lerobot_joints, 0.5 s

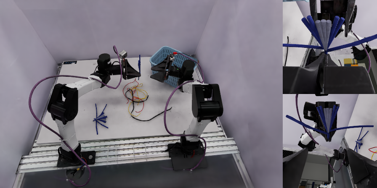R joints -3 98 52 56 -71 88, 371 -151 262, 37 93 5, 20 -3 -98, 81. L joints -27 114 82 27 60 -73, 367 -68 260, 5 -100 -5, -21 -6 98, 3. Camera -186 -46 864, 57 -4 -82, -8 -100 -1
{"right_j1.pos": -2.8, "right_j2.pos": 97.6, "right_j3.pos": 51.6, "right_j4.pos": 56.1, "right_j5.pos": -71.1, "right_j6.pos": 88.4, "right_grip.pos": 93, "left_j1.pos": -26.8, "left_j2.pos": 114.1, "left_j3.pos": 82.5, "left_j4.pos": 26.5, "left_j5.pos": 60.0, "left_j6.pos": -73.5, "left_grip.pos": 4}

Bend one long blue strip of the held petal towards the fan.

{"right_j1.pos": -1.3, "right_j2.pos": 98.8, "right_j3.pos": 50.1, "right_j4.pos": 61.1, "right_j5.pos": -66.6, "right_j6.pos": 93.6, "right_grip.pos": 94, "left_j1.pos": -27.8, "left_j2.pos": 116.5, "left_j3.pos": 82.5, "left_j4.pos": 33.4, "left_j5.pos": 57.5, "left_j6.pos": -79.2, "left_grip.pos": 0}
